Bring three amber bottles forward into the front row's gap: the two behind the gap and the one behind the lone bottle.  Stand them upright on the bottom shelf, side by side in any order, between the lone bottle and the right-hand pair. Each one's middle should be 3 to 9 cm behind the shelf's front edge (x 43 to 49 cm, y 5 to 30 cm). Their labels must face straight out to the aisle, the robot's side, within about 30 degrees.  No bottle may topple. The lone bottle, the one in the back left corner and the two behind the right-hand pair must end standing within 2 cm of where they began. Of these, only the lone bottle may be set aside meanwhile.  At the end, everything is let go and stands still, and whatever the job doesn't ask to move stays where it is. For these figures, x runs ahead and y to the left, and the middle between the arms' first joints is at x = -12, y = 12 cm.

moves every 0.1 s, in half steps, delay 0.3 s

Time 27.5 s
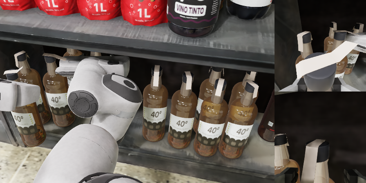C540 R469622439498520598600500502063e489598287 L420621401522552582597500474029e396539279

R498500499500500500460
R499502498500500500472
R499502498500500500472
R499502498500500500472
R499494498
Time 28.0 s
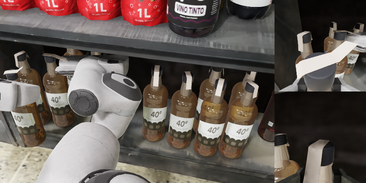C540 R468622440497520598600500503029e490599289 L420621401522552582597500474029e396539279

R502486499
R500486500
R500486500
R498486501
R500486500
R500486500
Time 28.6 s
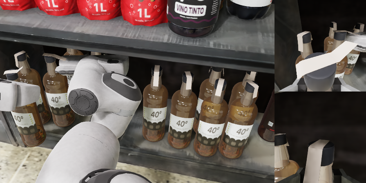C540 R468622440498521598600500503029e490598289 L420621401522552582597500474029e396539279

R500486500
R500488500
R500492500
hold
hold
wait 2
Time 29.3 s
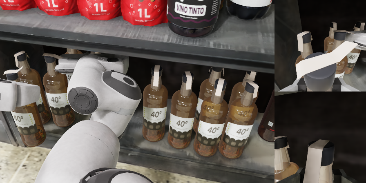C540 R468621440497520598600500503029e490597288 L420621401522552582597500474029e396539279

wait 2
R509500487
R519500473
R528500452498502501490
R529500442498504501490
R526498432500504500490
R525500428500506500490
R521500444
R523498450
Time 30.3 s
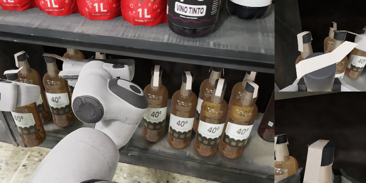C540 R473621431499520598600500502029e487594281 L420621401522552582597500474029e396539279

R525496457502502499490
R530498460
R524502468
R519502480
R524500489
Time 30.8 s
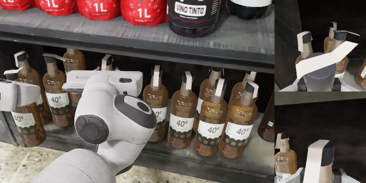C540 R480621417502520598600499498029e482591269 L420621401522552582597500474029e396539279

R518500491
R510500493
R511500495
R514500498
R512500499
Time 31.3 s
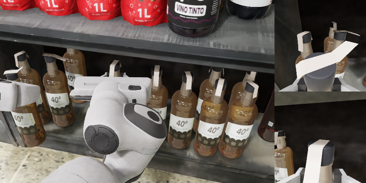C540 R485621412502520598600500498029e482590265 L420621401522552582597500474029e396539279

R502504501
R498508501
R496506501
hold
hold
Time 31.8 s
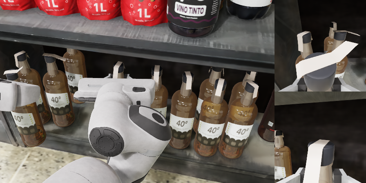C540 R487622412502520598600499498029e482589265 L420621401522552582597500474029e396539279

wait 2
R500502500500500500535
R500502500500500500535
R501502498500502500534
R503512495498502501513
R505508474498504501500 L518500499
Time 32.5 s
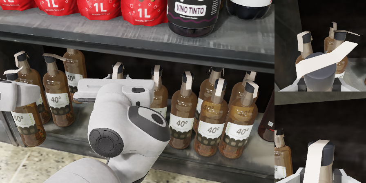C540 R487622412502519598600500498040e481590265 L420621401522552582597500474029e397539279

R510504455498508501500 L535498498500502500490
R523506435498514499500 L551500495e528492509
R531506428498518499500 L553500497500502500490
R530506445499514498500 L539502497
R536506452498514501500 L540502501
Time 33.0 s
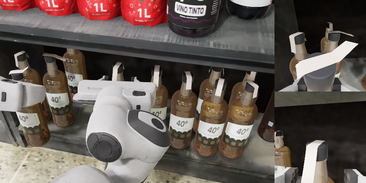C540 R488621407506520598600500494064e480590260 L425621401523552582596500473029e399538279

R547506455496514501500 L542500502500502500490
R554506444496516499500 L557498504
R553504440494514502500 L555500509
R555504446492516502500 L548500515
R559502451492514500500 L548500515500502500490
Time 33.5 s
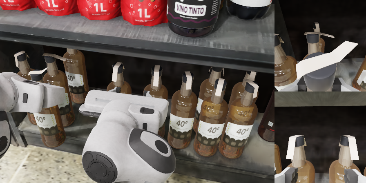C540 R498621393519521596598500481064e479590246 L438621400525552582596500471029e406536282

R535502471496508499500 L528498510
R533502471494506502500 L530498516
R549504467490510503500 L538500524
R562502457488512503500 L557502529
R547500461490508501500 L559500537
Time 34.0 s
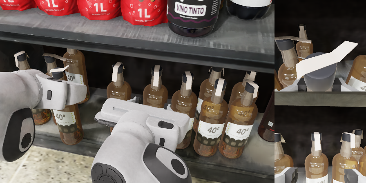C540 R510621383529525592595500470064e481585235 L450621403526552581595500469029e415536287

R535502471492506500500 L540500538
R532504480494506502500 L532498537
R517506489 L527502529
R503506495 L519504523
R497506497 L513504521
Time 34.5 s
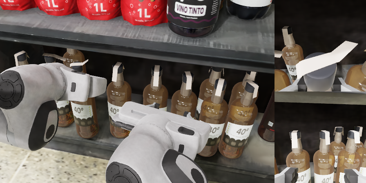C540 R522620375536531588593500462064e485579231 L462621410526552581595500470029e425537293

R501506498 L510500520
R501506498 L503500512
R501506498 L501502510
R501506498 L501504510
R499504498 L506504515
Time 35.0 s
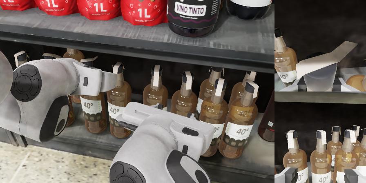C540 R523620374536532587592500462064e485577231 L468621415526552581595500470029e432538297

L506502515500502500490
L500504508
L491508505
L492506502
L498504501
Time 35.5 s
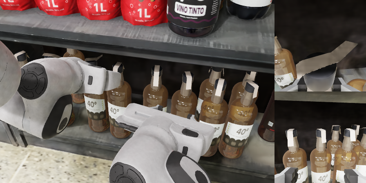C540 R523620374536533587592500462064e485577230 L470622417527552581595499469029e434539299

L496502501
L494502502
L494502502
L496502501
L496502501
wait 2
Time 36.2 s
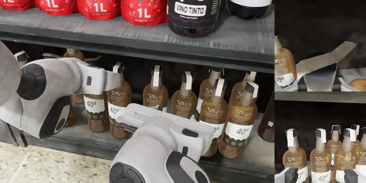C540 R523620374536533587592500462064e485577230 L469623418527552581595499469029e435540299

hold
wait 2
L499502498500500500535
L499502496500500500535
L499502496500500500533
L500506494498500501512
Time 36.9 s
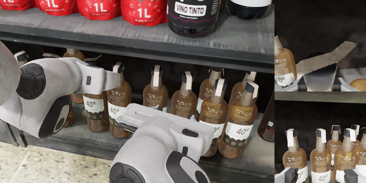C540 R523620374536533587592500462064e485577230 L469623418527552581595500469029e435539299

L497504476
L494502458497502503500
L485502436
L482502430496502501500
L481502435496502501500
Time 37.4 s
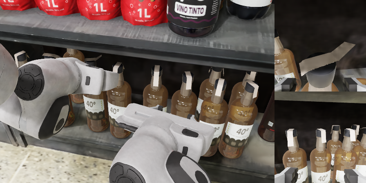C540 R523620374536533587592500462064e485577230 L468622416527552581595500468062e433539298

L491504463
L493502471
L495504470496502501500
L493502461
L490502467
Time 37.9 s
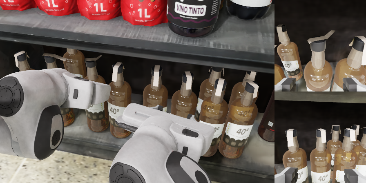C540 R523620374536533587592500462064e485577230 L465621403528553580594500467062e420536288

L493504477
L498506480499502502500
L497504482
L494504481
L496504480
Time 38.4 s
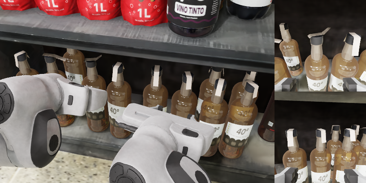C540 R523620374536533587592500462064e485577230 L463620396529554579594499466062e415535284

L497504482
L497504488
L498506494
L499506496
L501506496
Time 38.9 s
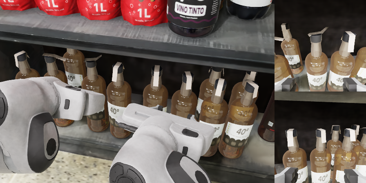C540 R523620374536533587592500462064e485577230 L462620393529554579594500465062e413535281

L501506496
L499504498
hold
hold
hold
hold
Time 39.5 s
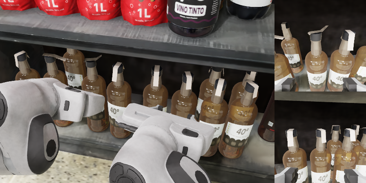C540 R523620374536533587592500462064e485577230 L462620392529554579594500465062e412535281

hold
hold
hold
hold
hold
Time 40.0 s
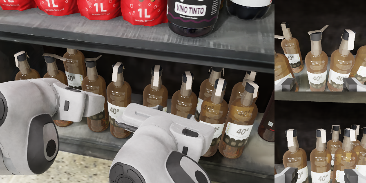C540 R523620374536533587592500462064e485577230 L462620392529554579594500465062e412535281

hold
hold
hold
hold
hold
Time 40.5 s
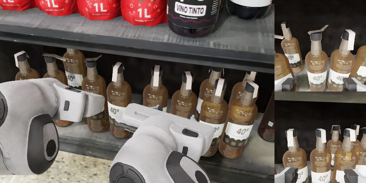C540 R523620374536533587592500462064e485577230 L462621392529555579594500465062e412535281

done
